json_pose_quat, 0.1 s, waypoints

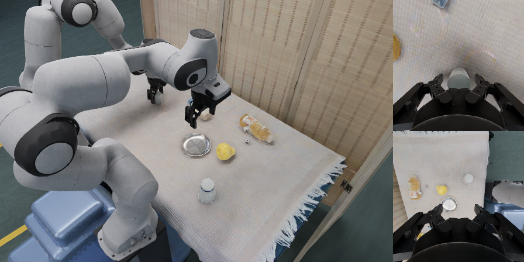R 333 -249 326, 2 -1 -100, -100 -1 -2, 85. L 487 236 32, 0 0 -100, -92 -40 0, 85. Camera -188 -752 1057, 47 48 -74, 72 -70 0
{"right": {"position": [0.333, -0.249, 0.326], "rotation": [0.004, -0.711, 0.703, -0.010], "gripper": 0.085}, "left": {"position": [0.487, 0.236, 0.032], "rotation": [0.002, -0.837, 0.548, 0.000], "gripper": 0.085}}

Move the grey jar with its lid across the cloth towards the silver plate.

{"left": {"rotation": [0.001, -0.838, 0.546, -0.001], "gripper": 0.045}}
